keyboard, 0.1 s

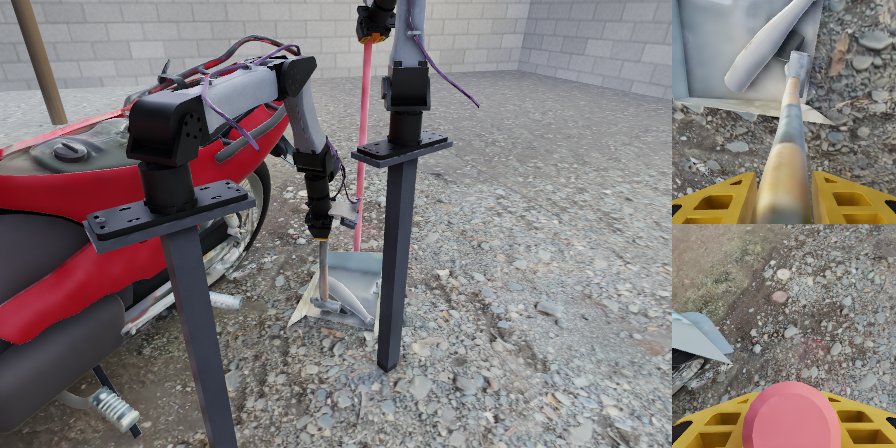R 90 74 1237, -24 67 71, 95 1 31, 23. L -33 538 955, 9 98 20, -16 21 -96, 23. Camera 853, 0 47 88, 100 0 0

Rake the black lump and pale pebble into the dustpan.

R> x23 L> d1 r8 w4 x23
